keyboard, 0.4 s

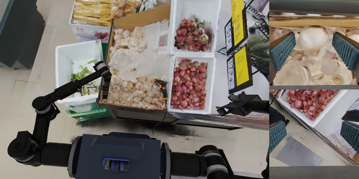R 470 842 212, 3 96 29, 81 -20 55, 84. L -210 1271 400, -17 98 1, 7 0 100, 63. Camera 1295, 1 95 32, 100 -1 0

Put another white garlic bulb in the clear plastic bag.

L> d1 s2 x15
